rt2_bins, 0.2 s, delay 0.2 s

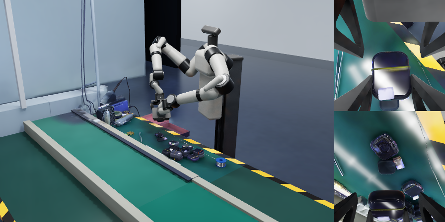R 313 -4 133, 6 24 -97, -97 25 1, 70. L 324 36 128, -18 -70 -69, -97 24 0, 43. Camera 900 1768 842, -31 -89 -34, -94 33 0

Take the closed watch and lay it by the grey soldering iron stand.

0 129 130 126 128 128 128 58 128 128 128 128 128 128 255
